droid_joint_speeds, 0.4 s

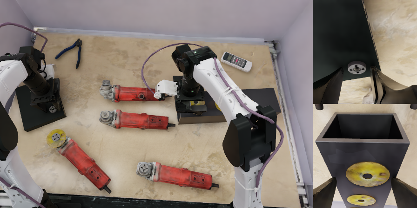R joints 27 127 113 -79 1 -71, 385 -173 96, -6 -1 -100, 99 8 -6, 86. L joints 11 122 93 -60 1 0, 367 370 41, 0 0 -100, 18 -98 0, 46. Camera 42 -24 822, 41 -1 -91, 3 -100 2

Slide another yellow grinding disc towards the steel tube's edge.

[0.00, -0.02, -0.08, 0.05, 0.00, 0.00, 0.09, 0.00, -0.03, 0.14, -0.15, 0.00, 0.00, 0.52]
